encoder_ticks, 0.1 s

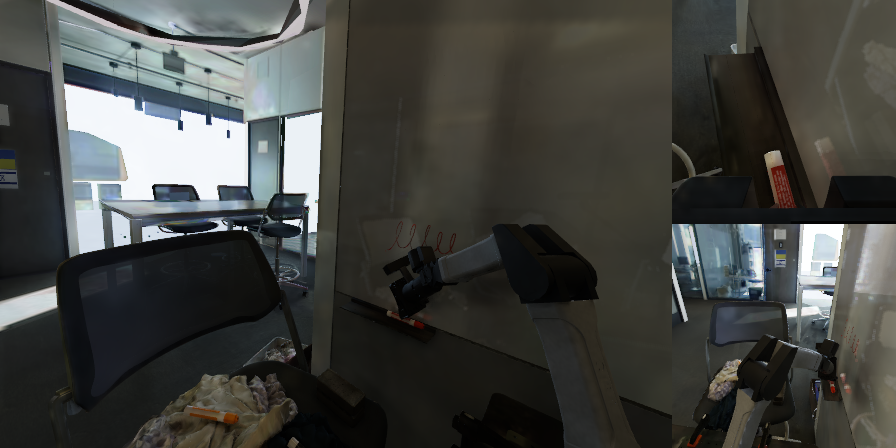R joints -36 117 85 -8 -5 -22, 434 -321 146, 66 -38 -65, -30 -92 23, 13. Camera 119 418 537, 62 -77 -15, -77 -63 5
1635,3378,3017,1952,1992,1796,13

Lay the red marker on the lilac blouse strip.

1643,3340,3013,1949,2000,1800,0
